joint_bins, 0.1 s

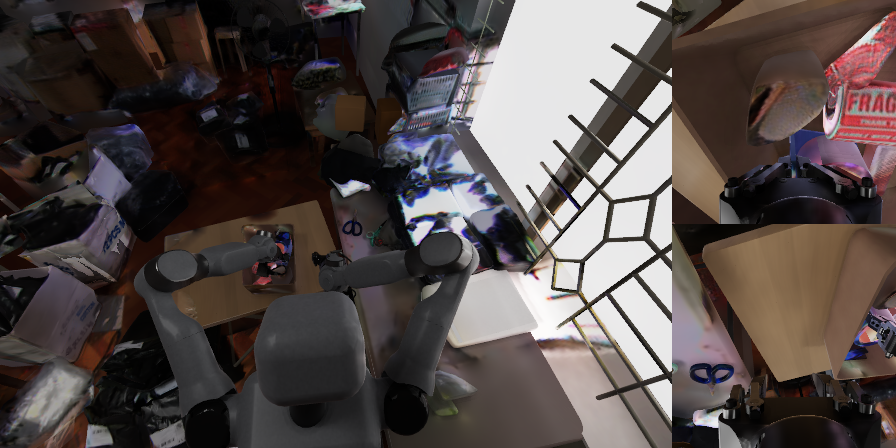R joints -117 -62 75 117 -29 -20 -47, 566 -57 189, 75 10 -65, -1 99 14, 51. L joints 125 68 -67 -86 34 -23 19, 630 109 67, 40 -13 -90, 31 95 0, 5. Camera -124 -65 1223, 62 -4 -78, -9 -100 -2

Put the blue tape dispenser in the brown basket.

127 129 128 128 127 128 128 146 129 128 128 129 129 129 128 0
